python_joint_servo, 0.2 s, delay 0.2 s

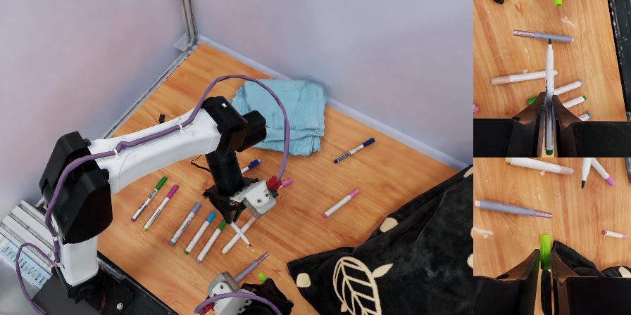R joints 64 77 37 -2 15 -35, 205 -27 95, 53 54 -65, 82 -14 56, 10. L joints -21 116 96 -83 44 84, 276 102 125, -42 -59 -69, -91 27 32, 9. Camera 148 2 772, 36 24 -90, 54 -84 -1
right.servo_j([1.113, 1.347, 0.643, -0.028, 0.257, -0.618])
right.gripper.move(0.010)
left.servo_j([-0.358, 2.028, 1.679, -1.457, 0.768, 1.467])
left.gripper.move(0.009)

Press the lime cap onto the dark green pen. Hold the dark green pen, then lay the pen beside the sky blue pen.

right.servo_j([1.134, 1.394, 0.715, 0.074, 0.351, -0.685])
right.gripper.move(0.000)
left.servo_j([-0.362, 2.022, 1.708, -1.489, 0.800, 1.423])
left.gripper.move(0.000)
